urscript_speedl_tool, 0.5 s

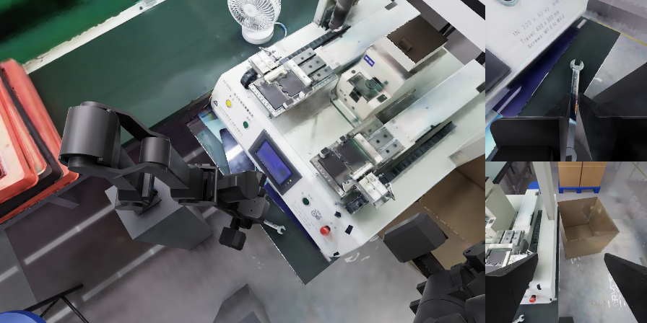R 300 443 -4, 63 66 42, 56 0 -83, 86. L 45 764 99, 63 74 -23, -33 -1 -94, 8. Camera 797, 0 95 31, 100 0 0

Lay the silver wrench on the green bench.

speedl(in_tool([0.000, 0.000, 0.000, 0.00, 0.00, 0.00]), a=5) # right
rq_move(1) # right
speedl(in_tool([-0.018, -0.006, -0.049, 0.10, -0.01, -0.10]), a=5) # left
rq_move(255) # left
